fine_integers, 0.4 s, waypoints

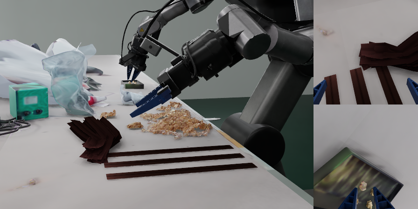R 309 -695 45, 22 -36 -91, 65 -64 41, 20. L 434 323 126, 78 -20 -59, -26 -97 -1, 101. Camera 564 1131 311, -20 -96 -21, -98 21 0
30858,-69549,4475,25130,10195,969,2001,43376,32328,12638,26867,-3616,13670,10100

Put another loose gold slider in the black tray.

31478,-57436,14971,24984,12709,919,2030,43375,32328,12638,26867,-3616,13670,10100
